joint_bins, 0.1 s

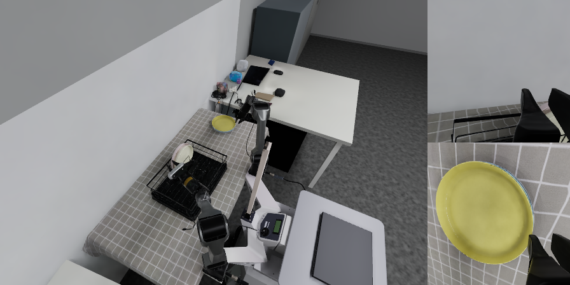R joints -60 117 -82 21 55 6, 263 -624 74, 34 6 -94, -92 -19 -34, 17. L joints -50 85 -42 -42 -48 18, 361 50 282, 94 -33 -5, -32 -93 18, 26. Camera -91 502 1101, 30 -61 -73, -89 -45 1

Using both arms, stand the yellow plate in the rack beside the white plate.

128 128 128 128 128 128 46 128 128 128 128 128 128 67
